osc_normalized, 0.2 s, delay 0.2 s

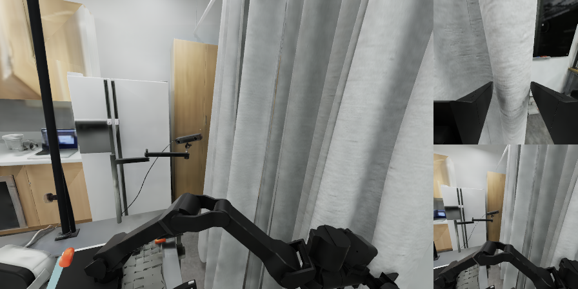R 620 -297 199, 99 -15 -4, -15 -99 -2, 52. Camera 121 -443 558, 36 89 -28, 93 -36 7

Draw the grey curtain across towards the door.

[-0.085, 0.004, -0.003, 0.000, 0.000, -0.010, -0.99]
